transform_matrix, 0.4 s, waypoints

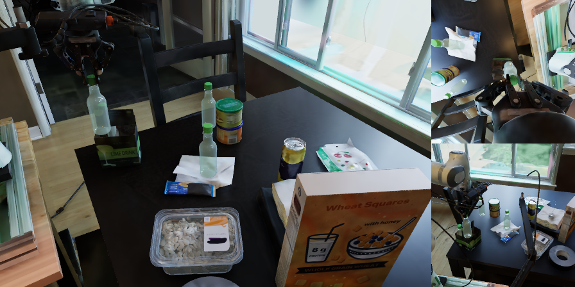R 318 -131 276, -2 1 -100, -93 38 2, 25. Camera 197 -922 602, 43 69 -58, 85 -52 0
matrix: -0.376 -0.926 -0.022 0.318 -0.926 0.376 0.008 -0.131 0.001 0.024 -1.000 0.276; gripper: 0.025

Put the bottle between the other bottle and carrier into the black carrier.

matrix: -0.375 -0.927 0.000 0.317 -0.927 0.375 0.009 -0.132 -0.008 0.003 -1.000 0.192; gripper: 0.000
